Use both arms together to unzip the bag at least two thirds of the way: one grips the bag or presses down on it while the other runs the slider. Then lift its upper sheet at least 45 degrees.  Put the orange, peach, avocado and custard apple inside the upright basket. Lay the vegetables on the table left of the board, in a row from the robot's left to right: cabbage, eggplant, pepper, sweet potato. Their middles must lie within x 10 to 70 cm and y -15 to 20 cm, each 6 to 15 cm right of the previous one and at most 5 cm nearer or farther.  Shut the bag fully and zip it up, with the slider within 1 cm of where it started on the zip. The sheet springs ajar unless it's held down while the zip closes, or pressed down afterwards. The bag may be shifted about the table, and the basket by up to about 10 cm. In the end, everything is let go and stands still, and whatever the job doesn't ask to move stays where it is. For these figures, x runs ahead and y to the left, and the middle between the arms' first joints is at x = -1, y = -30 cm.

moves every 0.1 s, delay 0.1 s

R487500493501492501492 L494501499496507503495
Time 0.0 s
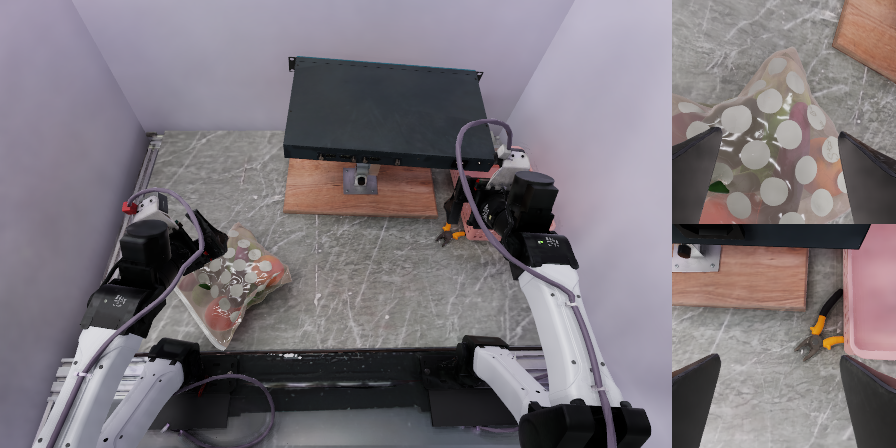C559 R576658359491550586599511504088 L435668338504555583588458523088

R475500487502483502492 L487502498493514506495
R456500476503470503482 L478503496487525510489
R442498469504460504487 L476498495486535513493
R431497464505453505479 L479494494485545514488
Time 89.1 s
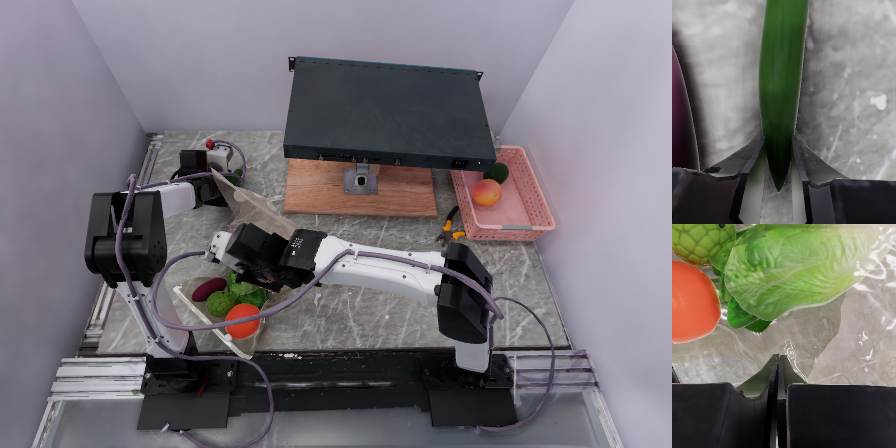C559 R466682325449581530525481595000 L427710400514573567598498482017

L497500506504496500516
L498500504502497500516
L498500504502497499515
L499500503501497499500
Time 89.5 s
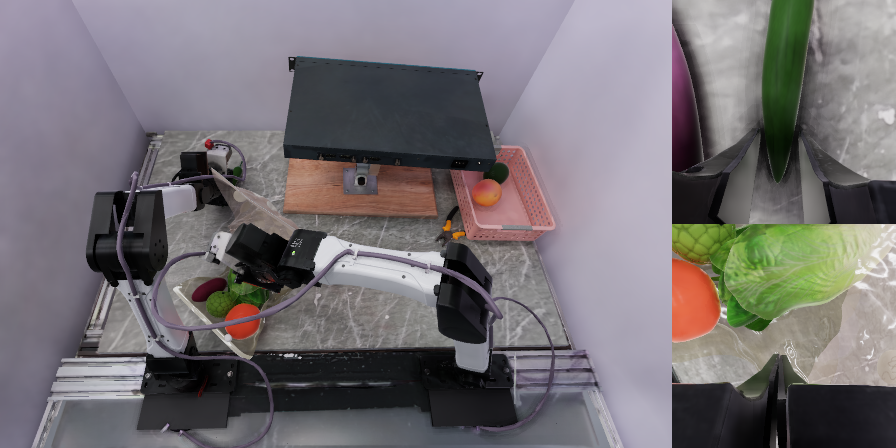C559 R466682325450581530525481595000 L426710401511571569599500484031

L500501502
hold
hold
hold
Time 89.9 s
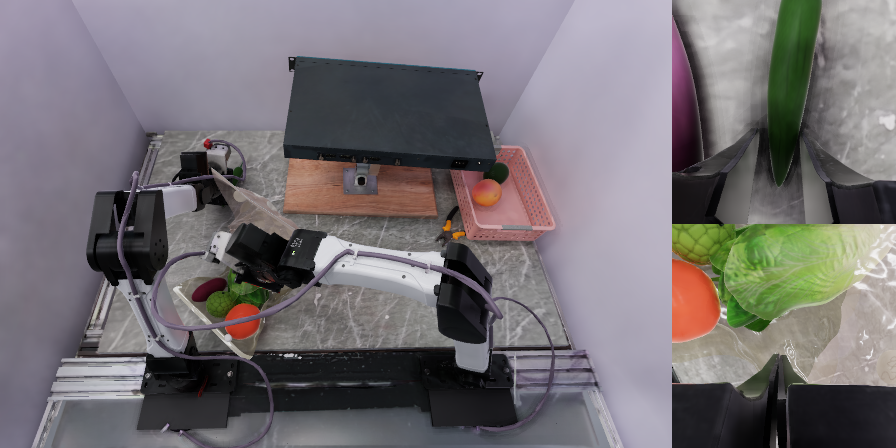C559 R466682325450581530525481595000 L426710402511570570599499486032

hold
L500484497
L499466494
L494447485
L489428478499501499500
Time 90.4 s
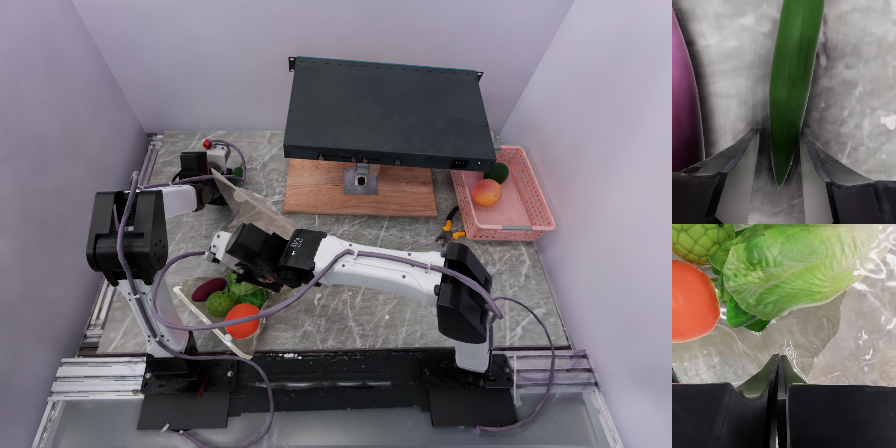C559 R466682325450581530525480595000 L426710401510571570599499487032

L474418467498500500505
L459418457495498500505
R486499494498497501520 L449430439490496502509
R471498487497493502520 L447443424484495502506
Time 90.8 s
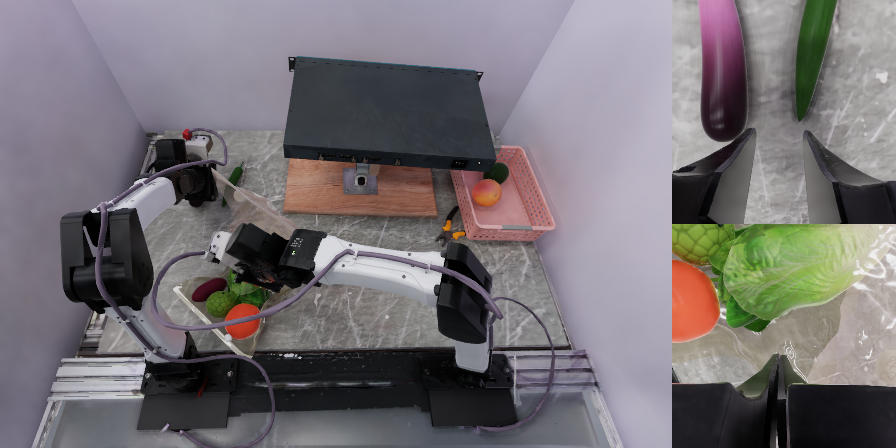C559 R466682325450581530525480595000 L420695393508574566600497491036

R451498477495488504540 L452452417483496501507
R440501467494484505540 L457454417485496500500
R448510467494483502540 L466458429489497500500
R459519471495484499533 L475461439491498500500
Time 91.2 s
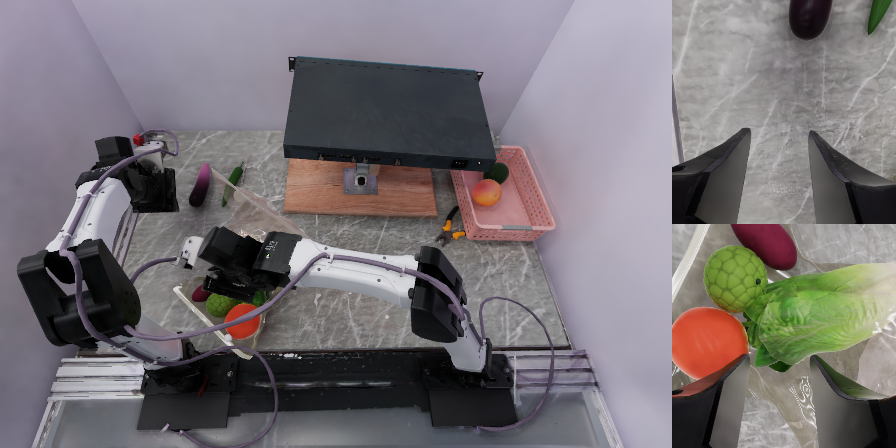C559 R450680320443579524518483597051 L399682369499585553600498505044

R481517481496489497519 L490469462495502500500
R494511490498493498510 L499476479499504500500
R501502495498496499500 L505480490501505500500
R501496497499497501500 L505480495503505501500
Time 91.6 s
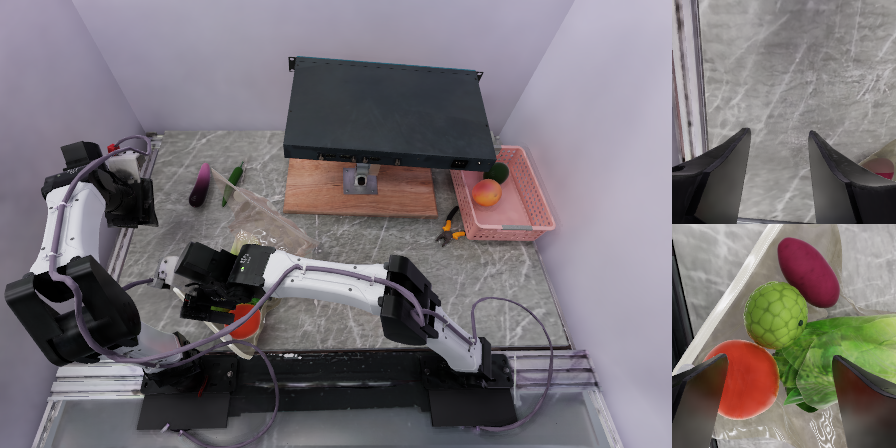C559 R443686315443580517508485599077 L394679357497589545600498509044

R501496498499497501500 L504479498505505501500
R501496498 L503478499505505501500
R501497498 L502479501506504501500
R501497498 L501484502505502501500
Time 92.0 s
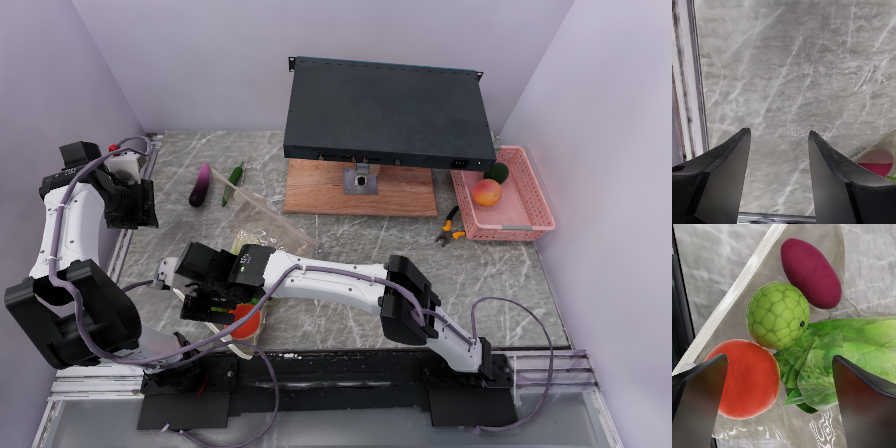C559 R442686314443580515506486599077 L395676356499589545600498506044

R501497499 L500494501
R502497499
R501497500 L499504500
R501496500 L499504500
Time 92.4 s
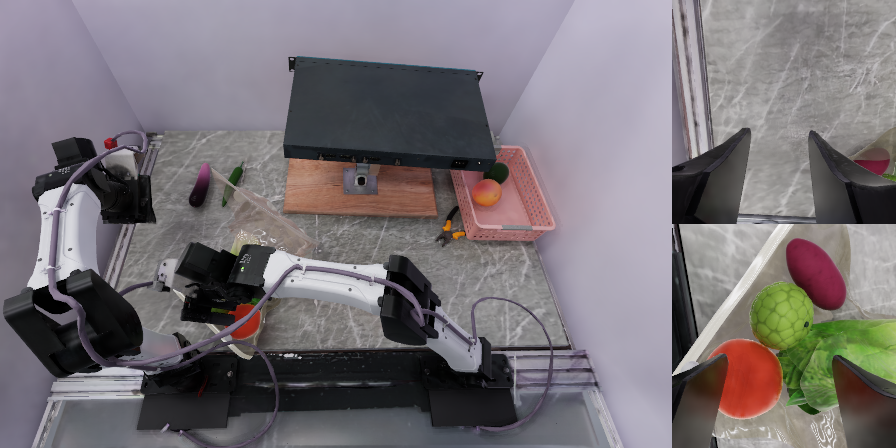C559 R442686314442581514505487599077 L395672357499587549600499504044

R499493501 L499503500
R499493500 L499504500
R499495501 L499503500
R499497501 L499503500
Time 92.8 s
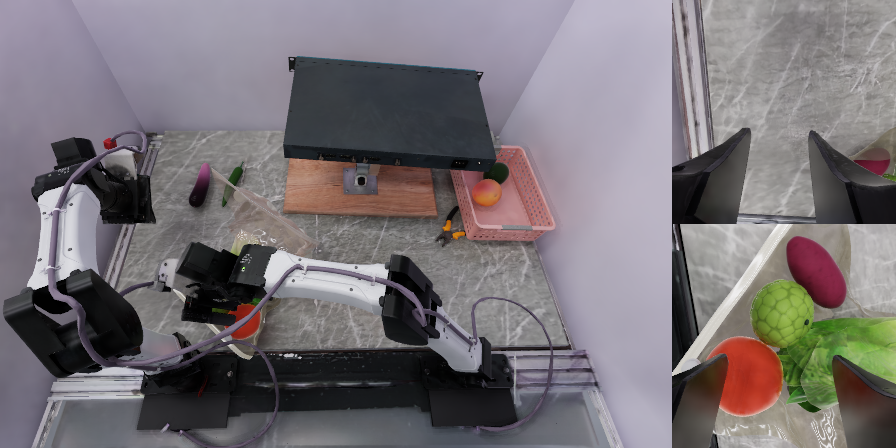C559 R443686313442580514505487599077 L395672357499587549600499505044

L500503500
L500503500
L500503500
L500503500
L500503500
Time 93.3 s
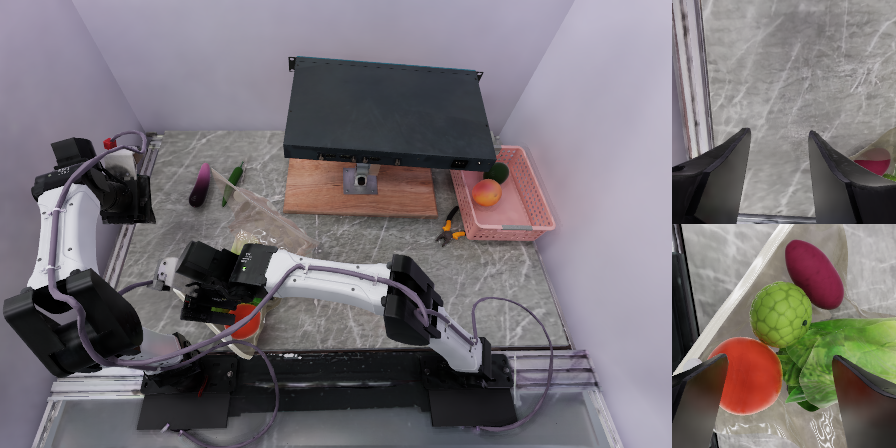C559 R443685313442580514505486599077 L395673357499587549600499505044

hold
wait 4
R495513503499500495500
R490524505498499491500
R486532507498499488500
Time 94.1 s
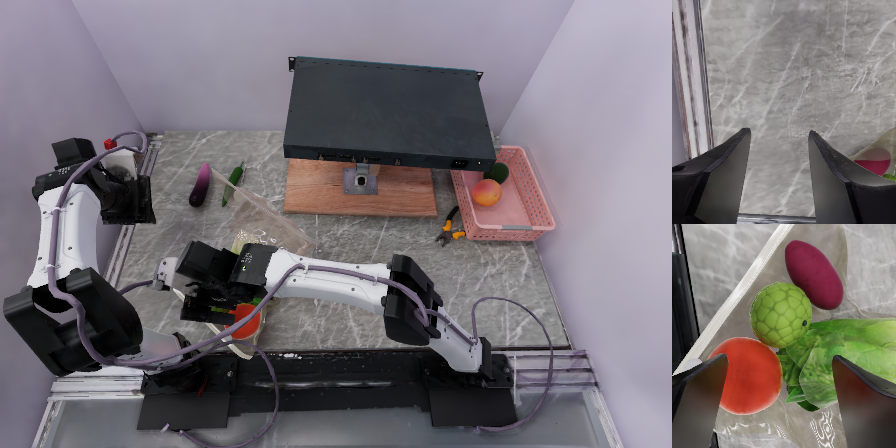C559 R443685313442580514505486599077 L395673357499588548600499505044

R490544507497499484500
R502548504496499482500
R508543503496499483500
R512539502497499486500
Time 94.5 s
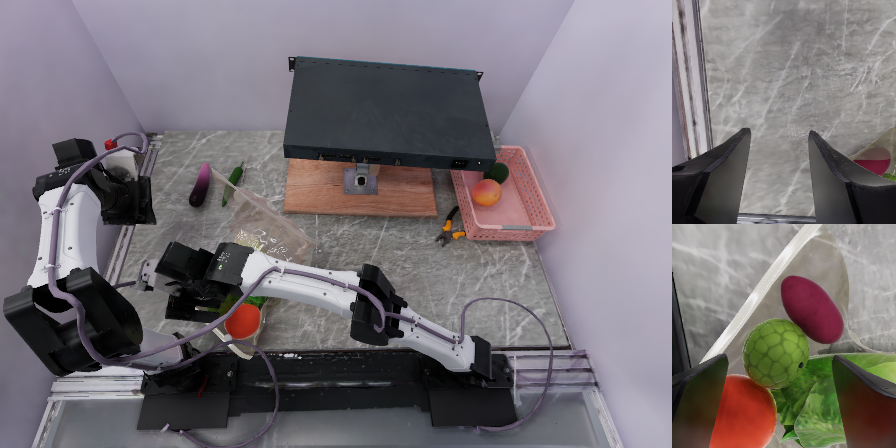C559 R434692316446583513503487599077 L395673356499588548600499505044

R510536503497499489500
R510537503497499490500
R506536504498499492500
R506532503498499493500
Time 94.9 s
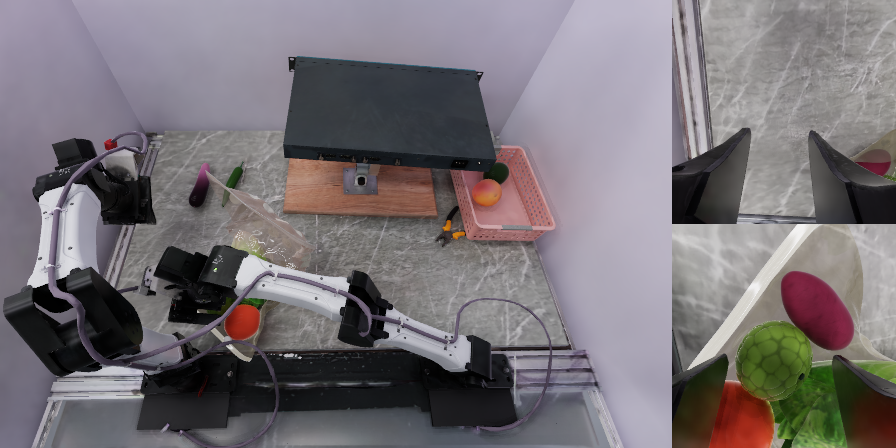C559 R434698316451587512502487599077 L395673357499588548600499505044

R508525502498499493500
R507516501498500495500
R506513501498500496500
R506514501498500496500
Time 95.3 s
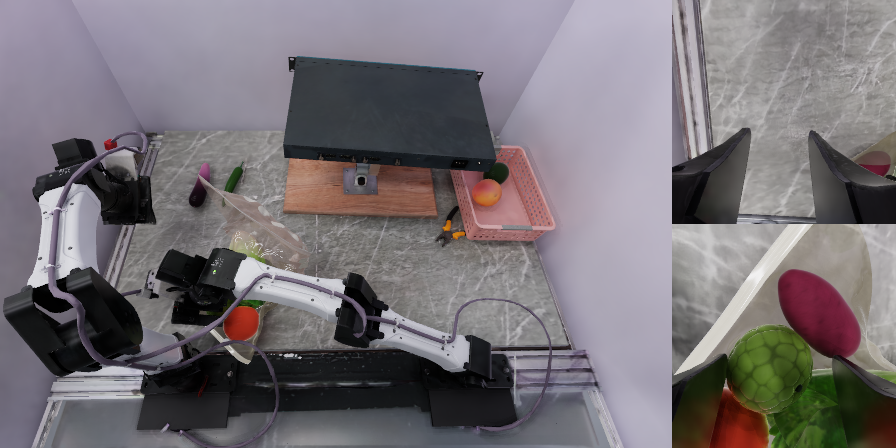C559 R434701316453588511501488599077 L395673357499588548600499505044

R506515501498500496500
R505514501498500496500
R505512501498500497500
R503507500
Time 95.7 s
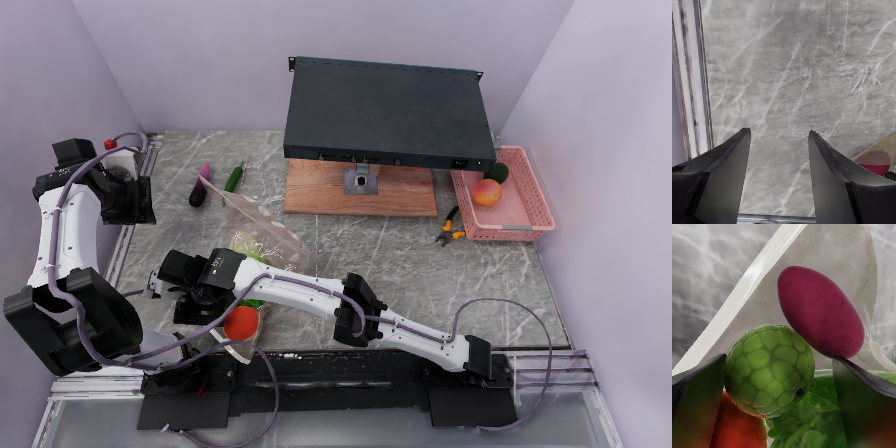C559 R435703317455589511501489599077 L395673357499588548600499505044

R503506499
R502506499
R502506499
R502505499
R502505499
R502505499
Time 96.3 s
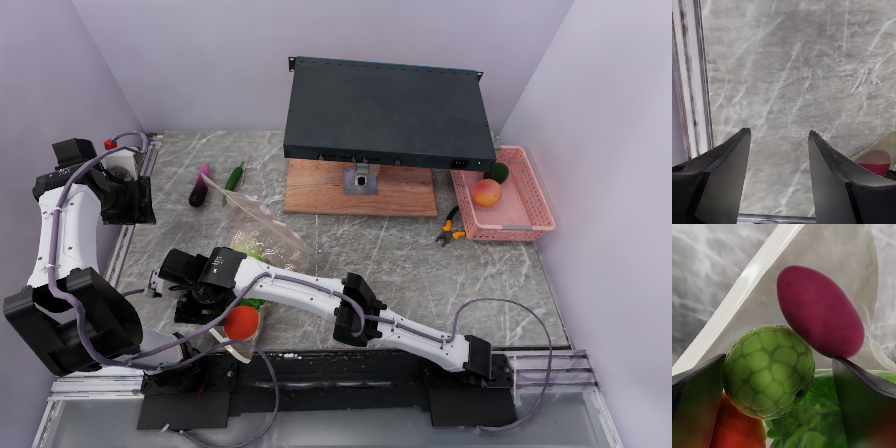C559 R435704317455589510501489599077 L395673357499588548600499505044

R501504499
R499502498
R498501498
R498501498
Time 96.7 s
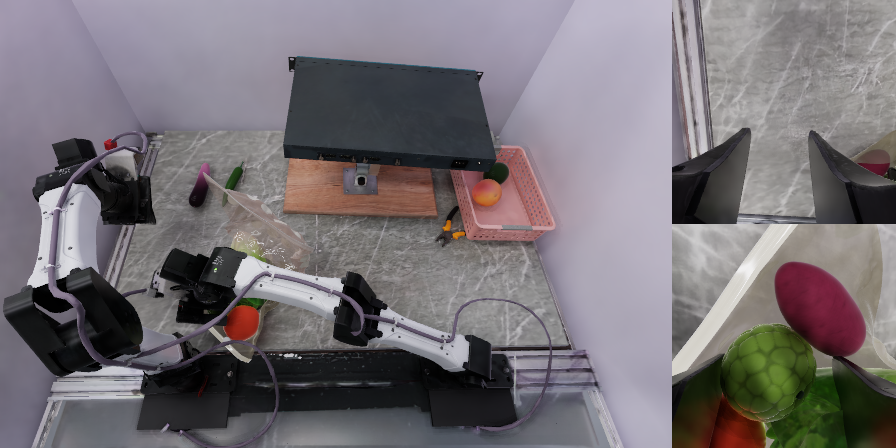C559 R436705317457590510501489599077 L395673357499588548600499505044

R498501498
R498501498
R498501498
R498501498
R498501498
R498501498
hold
R499501498500500500492
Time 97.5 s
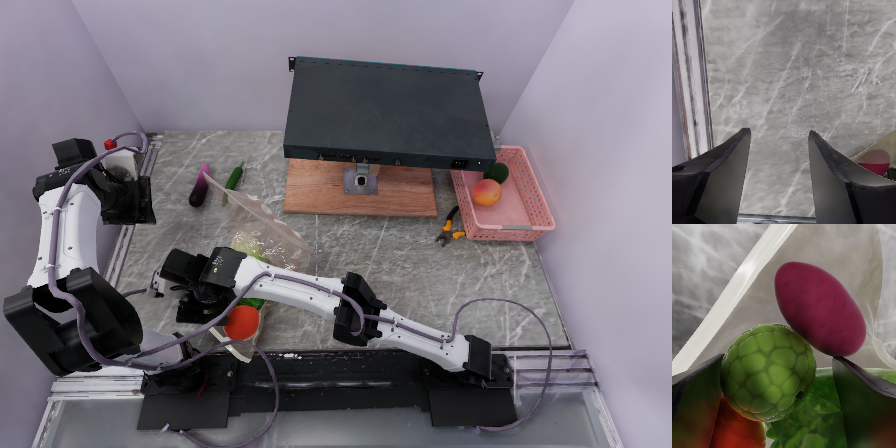C559 R436705317457590510501489599077 L395673357499588548600499505044

R499501497500500500492
R499500497500500500460
R500498499501500500460
R500496499501501500460
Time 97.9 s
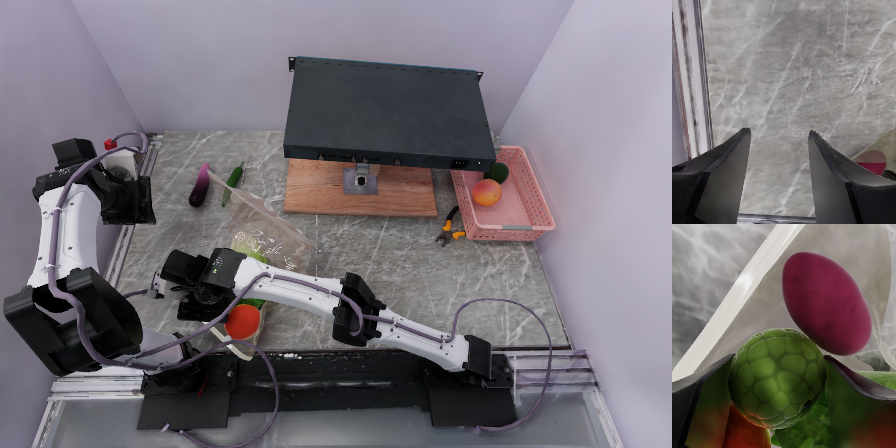C559 R436706317457590509501490600062 L395673357499588548600499505044

R500496499501501500460
R500496499501501500460
R502486499502501502490
R504477498502501504490
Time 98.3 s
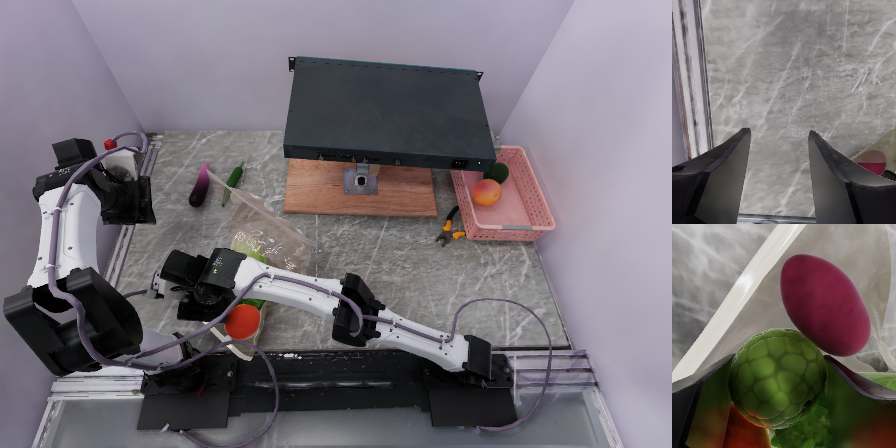C559 R436706317457590509501490600062 L395673357499588548600499505044

R506463497503501506490
R507449497503502508490
R504437498503502510490
R499427501504503513490
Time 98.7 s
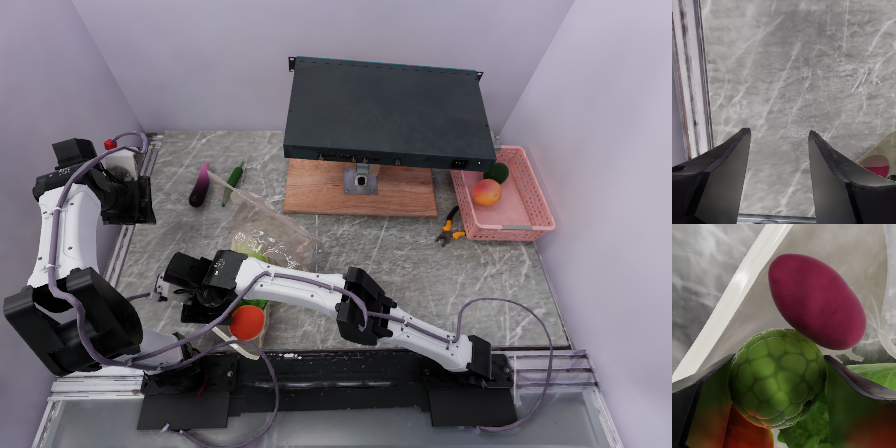C559 R439705315458590509500490600062 L395673357499588548600499505044

R497433503503503513490
R499445503503503511490
R500458503502503508490
R501466503502503506490
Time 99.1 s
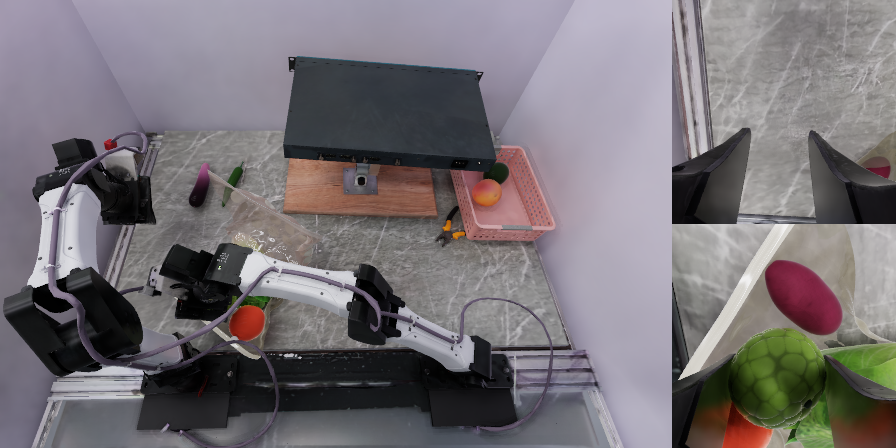C559 R438695315452587510501489599062 L395673357499588548600499505044

R500468503502503506490
R500468503502502506490
R500469503502502506490
R500471503502502505490
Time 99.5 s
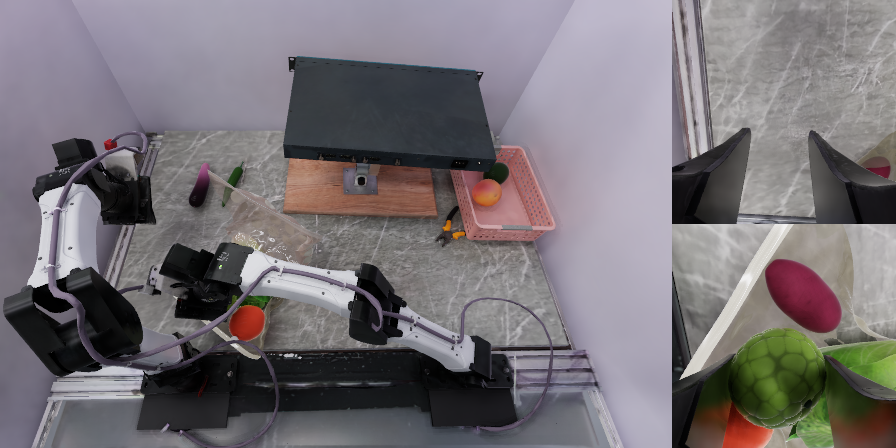C559 R438693315451587510501489599062 L395673357499588548600499505044

R500479503502501504490
R501493502
R501504502
R501508501
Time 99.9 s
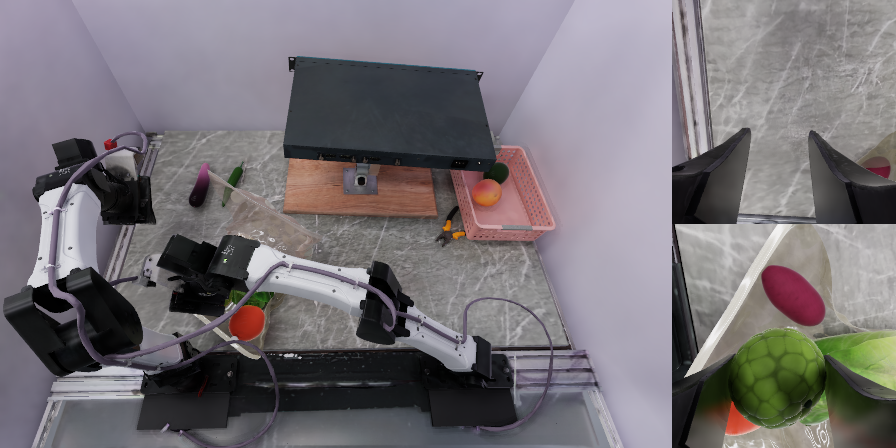C559 R438685315447584512503487599062 L395673357499588548600499505044

R500508501
R499506501
R499506501
R498504501
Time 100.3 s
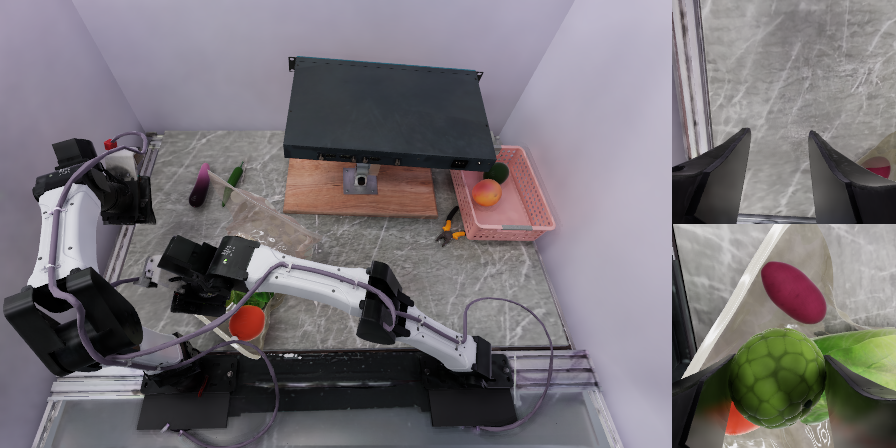C559 R438686315448584512503487599062 L395673357499588548600499505044

R498504500
R499504500
R499504500
R499504501
R500502500
hold
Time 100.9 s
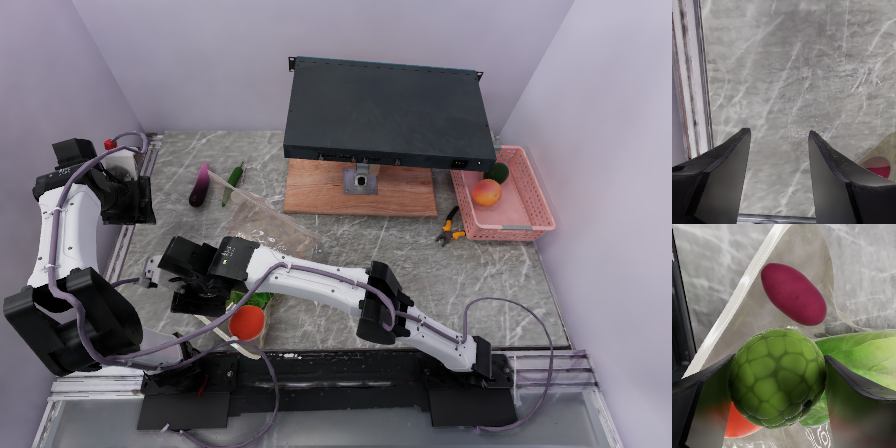C559 R438686315447584512503487599062 L395673357499588548600499505044

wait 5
R511488499497503499490
R523475498494506499490
R543455492490509498490
R560435488487511499490
R572419482487511500490 L511502488498503502500
R576415478487510501490 L522504476497505504500
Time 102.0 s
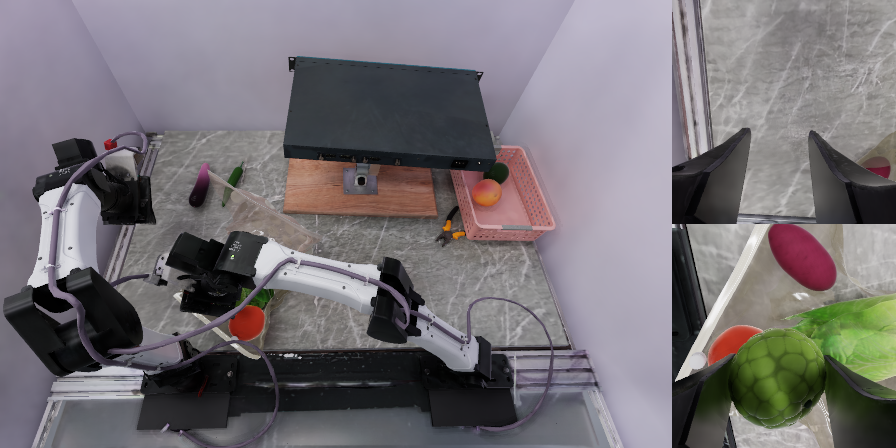C559 R448680313452587510508493599062 L395674356499588548600499505044

R581430474489507498490 L539506455496510507500
R584449473489506494490 L551503442498514510500
R590467480490507491490 L555504434500519512507
R592474488491509491490 L554509432500522513507
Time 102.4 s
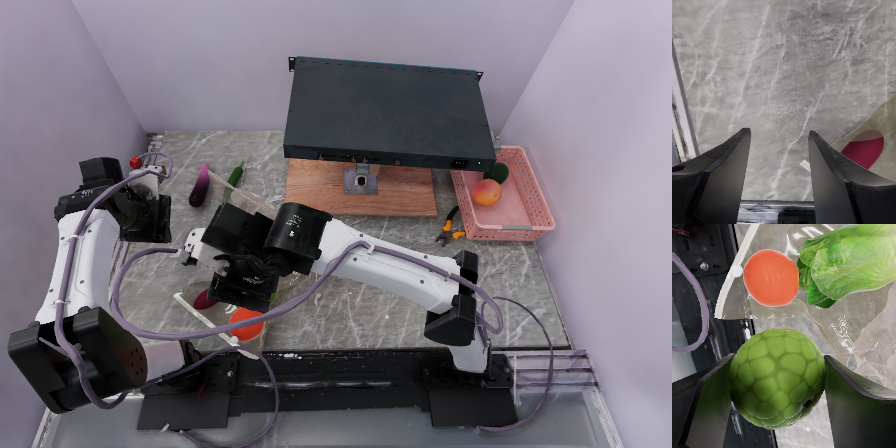C559 R469656307450586506513500599062 L407676345499589546600504494045

R594478502493514492490 L550515436500528512509
R593478511494518493490 L546519440500532512500
R591483521494525494490 L538522450501534512500
R589490527493530494490 L531524457502536512500
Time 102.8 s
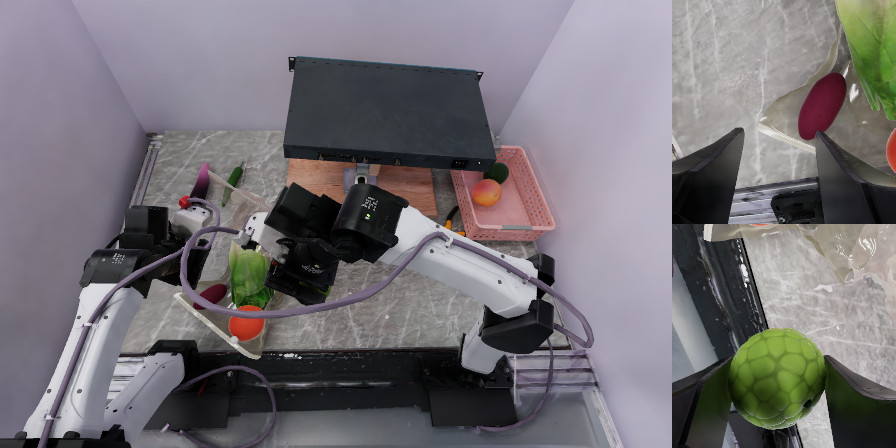C559 R494648309455589509525503597062 L426679327505586551592516464054

R591497534492538495490 L519524471502530513500
R592500538492543495490 L509523482503524513500
R593501541492550497490 L500515492502514511500
R592502541493553499490 L496508499501506508500
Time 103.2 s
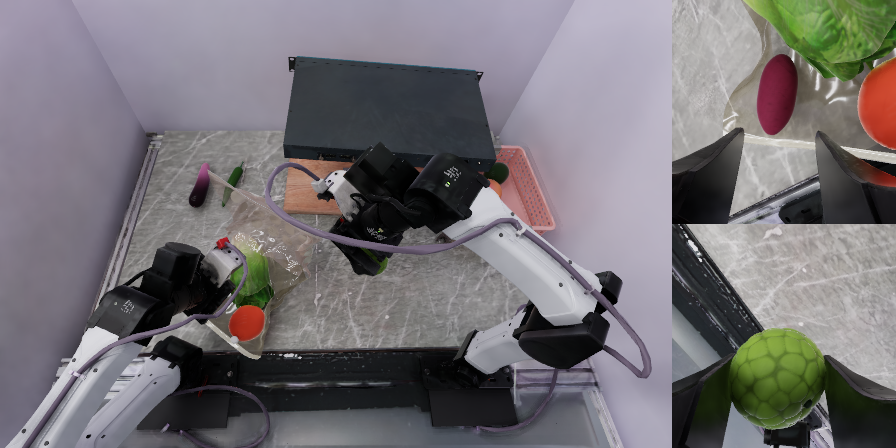C559 R520645322463590520559507580062 L435686317516584552574525437054

R590504538493555500490 L495501503502502505500
R589506536494555501490 L496499503502501503500
R586507533495552501490 L497499503501501503500
R585508531495550501490 L497500503
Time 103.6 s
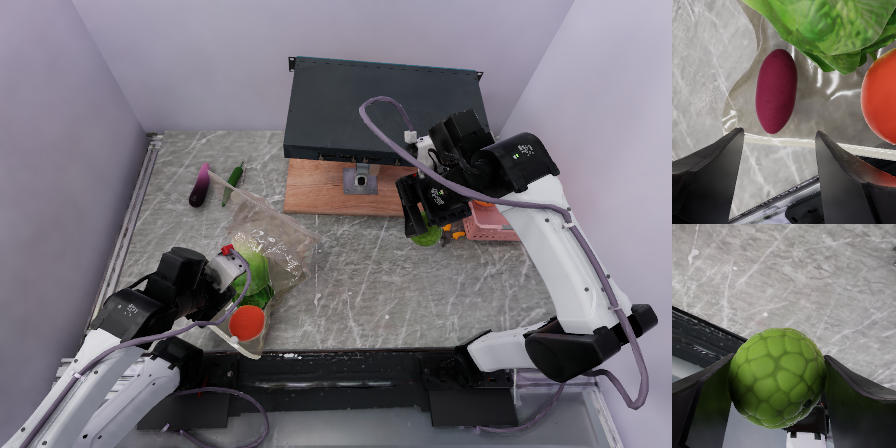C559 R548645338477591535593510535062 L435687317514585552571528435054

R581509528497545501490 L498500502
R578510529498541501490 L499500502
R574514531499535500490
R573517534499531499490
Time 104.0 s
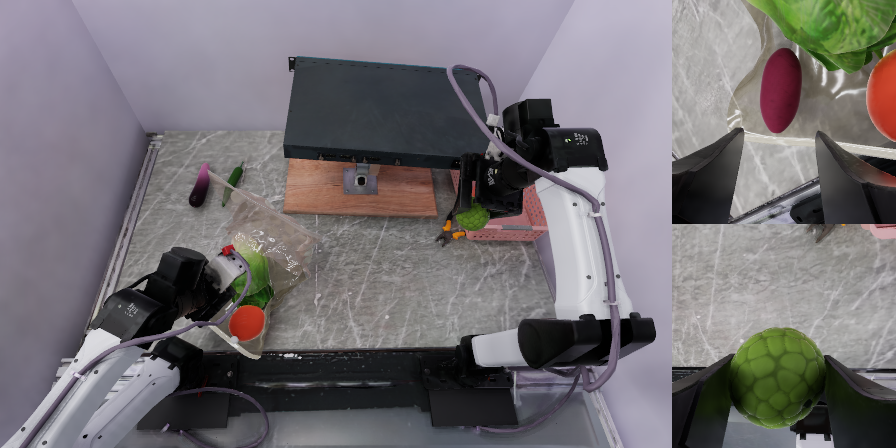C559 R574647347494592540599511488062 L434687317513584552570530435054

R571520536500524497490
R570521539500520496490
R565526544501513494490
R562530548501508493490
